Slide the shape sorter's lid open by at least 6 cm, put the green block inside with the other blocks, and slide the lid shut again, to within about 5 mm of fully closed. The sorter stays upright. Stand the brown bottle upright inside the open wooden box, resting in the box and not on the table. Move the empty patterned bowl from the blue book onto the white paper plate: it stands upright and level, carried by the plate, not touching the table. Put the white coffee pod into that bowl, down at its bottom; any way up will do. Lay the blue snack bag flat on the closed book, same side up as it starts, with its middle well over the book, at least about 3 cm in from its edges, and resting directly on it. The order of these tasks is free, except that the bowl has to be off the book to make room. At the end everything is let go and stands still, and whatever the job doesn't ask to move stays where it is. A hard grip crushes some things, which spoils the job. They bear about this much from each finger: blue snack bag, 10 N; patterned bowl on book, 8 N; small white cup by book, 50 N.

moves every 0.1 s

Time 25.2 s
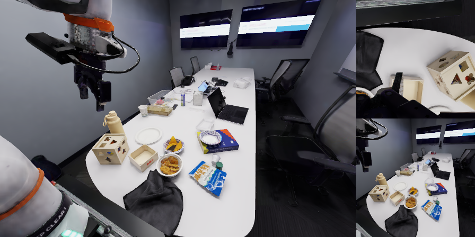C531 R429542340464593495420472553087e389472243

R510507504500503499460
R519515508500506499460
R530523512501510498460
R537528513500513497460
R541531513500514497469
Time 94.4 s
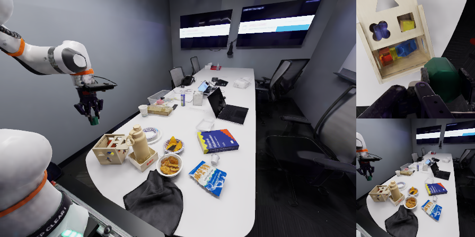C531 R387583387497598480470480407037e404459296

R487534522501492502490
R489533521501493502490
R491532519501493502490
R492531519501494501490
R493530518502494501490
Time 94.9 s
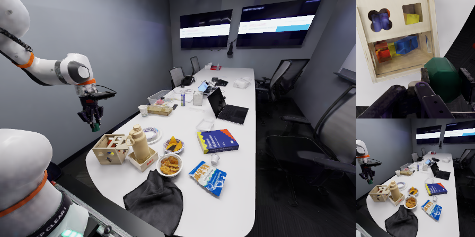C531 R384594388498598479481479404037e403461305

R494530517502495501490
R496529517502495501490
R497528516502495500490
R498528515502496500490
R498527515502496500490
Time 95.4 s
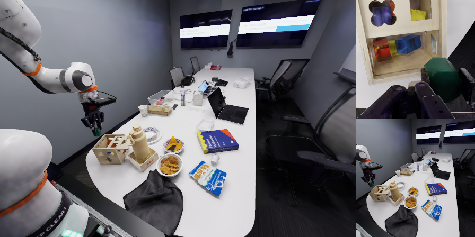C531 R382603388497598478488478403037e402463312

R499526515502496500490
R500526515502496499490
R500525515502496499490
R500524515502496499490
R500525514502496499490
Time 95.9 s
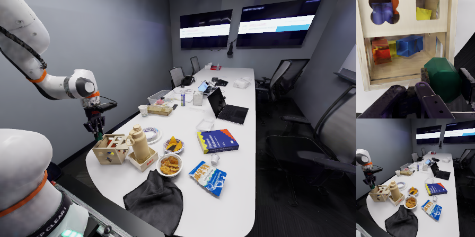C531 R382610388497597477493477403037e402466317

R501526514502497499490
R501534511502498499490
R501539509503499499490
R501541508
R501532509
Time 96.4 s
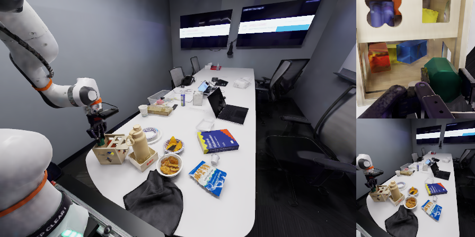C531 R382620387497597477495477403037e401469323

R501528509
R501524510
R501522511
R501521510
R501519510
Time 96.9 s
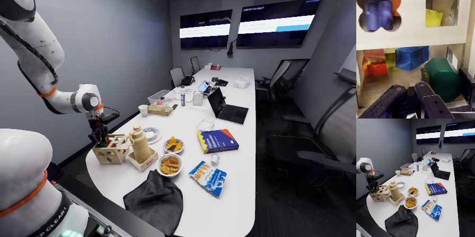C531 R382627385497597477495477403037e401471328

R501517511
R501516511
R501516509
R501518509
R501516508
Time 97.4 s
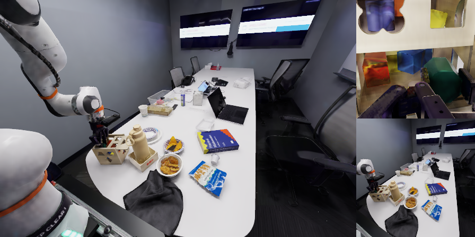C531 R381630386497598478496478403037e401473330

R501514508
R501512509
R501510509
R501509509
R501508509
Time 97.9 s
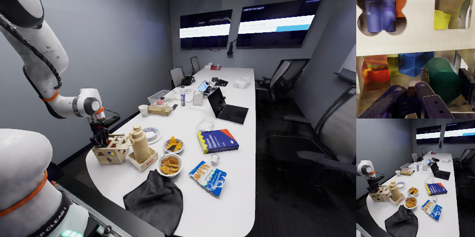C531 R381632386498598479496479402037e401474332

R501505509
R501503508
R501500506
R500499504
R500498501
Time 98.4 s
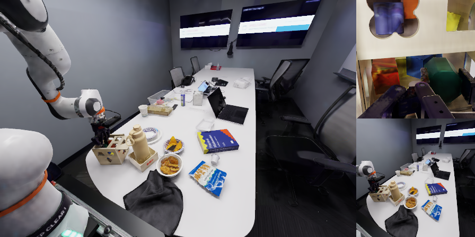C531 R382633388498598480495480402037e400475334

hold
R500499498
R501499498
R501499498
R501499498
R501499498
R501499498
R500499498
R500499498
R500499498499500500514
R500499498499500500512
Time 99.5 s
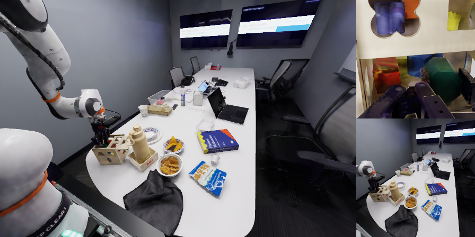C531 R382633388499598480495480402039e400475334

R500499498499500500512
R500499498499500500507
hold
hold
hold
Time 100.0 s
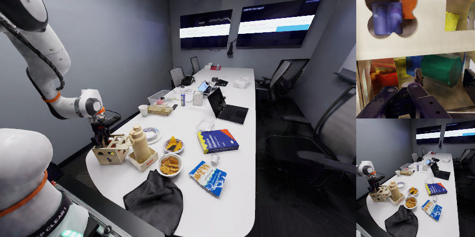C531 R382633388499598479495479402049e400475334

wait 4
R500487504
R500475506
R502463508503500499500
R503455509506500497500
R514461498509500496500
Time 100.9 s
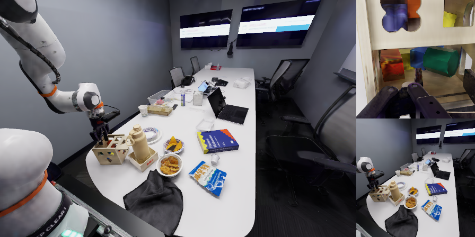C531 R382624391500598482495482402049e401471328

R524470484511499494500
R533484471511499494500
R535493468511500494500
R526498474509500496500
R521502478508500497500
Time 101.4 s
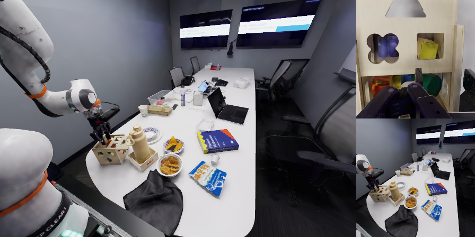C531 R393619383508599491495491401049e403465316

R516504484508500498500
R515505487508500499500
R513505488507500499500
R508507492505500500500
R504507496504500500500
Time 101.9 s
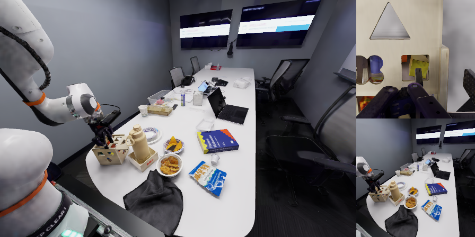C531 R399621378511599496495497400049e404464314

R501508499504500501500
R499510501504500501500
R499512501503500501500
R499514501
R498513502
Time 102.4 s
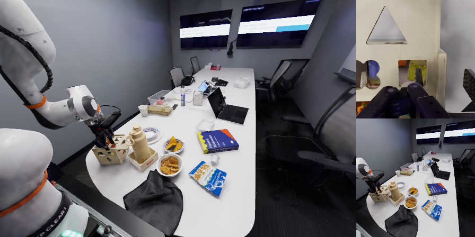C531 R400623377512599498495498400049e404464314

R497511503
R497509503
R496507504
R497506504
R497505503
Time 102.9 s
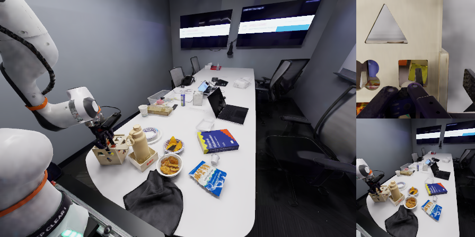C531 R399625377511599499495499400049e404465316

R498504502
R499502501
hold
hold
R501499502
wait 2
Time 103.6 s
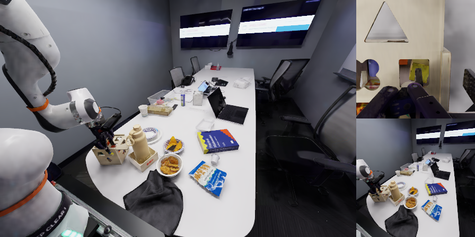C531 R399626378510599499495500400049e404466317

hold
hold
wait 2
R500505499
R500511499
R499516500
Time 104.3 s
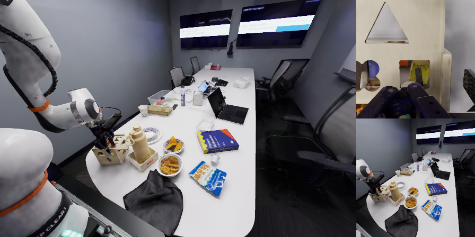C531 R399626378511599499495500400049e404466318

R498519501
R498516501
R498511502
R486506502
R475503503
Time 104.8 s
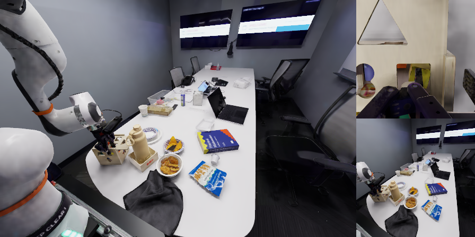C531 R398630378511599499495499400049e403468323

R466501503
R463501502
R466501502
R475501501
R480501500
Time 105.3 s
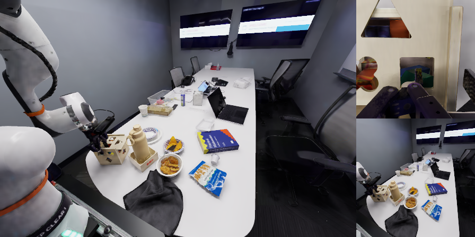C531 R387630379510599501496501400049e399469323

R484501500
R485501499
R486501499
R486501499
R486501499
